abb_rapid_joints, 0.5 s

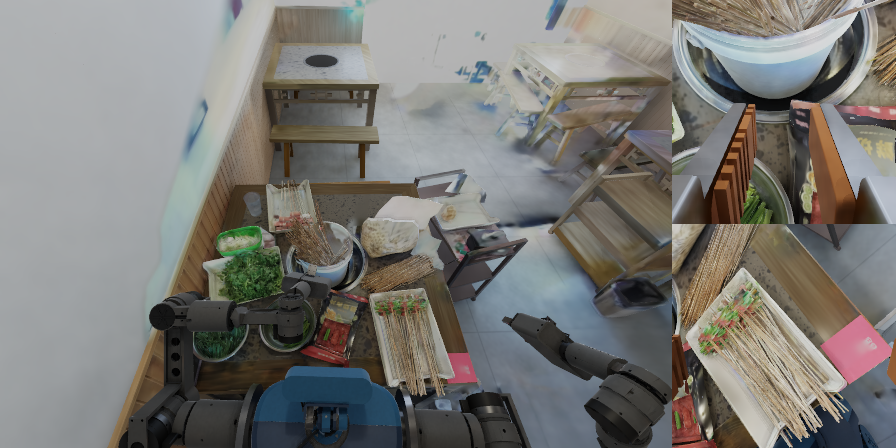R joints 81 12 -110 -59 -128 -98, 219 -484 426, 56 3 -83, -51 -77 -37, 68. L joints -39 87 -91 -89 84 -81, 419 70 296, 64 -11 -76, -17 -99 0, 18. Camera -49 -9 1147, 64 1 -77, 4 -100 2
T_ROB_R: MoveAbsJ [81.1,11.6,-109.8,-59.2,-127.6,-97.7], vmax, fine, tool0;
T_ROB_R: g_MoveTo 68.0;
T_ROB_L: MoveAbsJ [-38.7,86.9,-91.4,-88.8,83.6,-80.6], vmax, fine, tool0;
T_ROB_L: g_MoveTo 17.5;

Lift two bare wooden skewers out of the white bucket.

T_ROB_L: MoveAbsJ [-33.9,90.0,-78.6,-83.7,82.4,-71.9], vmax, fine, tool0;
T_ROB_L: g_MoveTo 39.7;
